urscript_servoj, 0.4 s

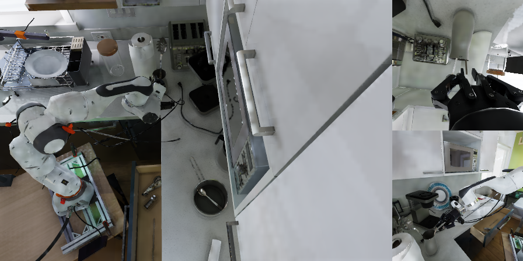R joints 29 6 -19 -121 97 130 -131, 636 264 200, 43 84 -34, -90 41 -11, 30. Camera 358 -620 1315, 25 39 -89, 85 -52 1
servoj([0.5131, 0.0970, -0.3396, -2.1204, 1.6995, 2.2683, -2.2931])
rq_move(169)

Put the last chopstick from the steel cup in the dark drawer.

servoj([0.5165, 0.1273, -0.3265, -2.0939, 1.7267, 2.2729, -2.3055])
rq_move(167)
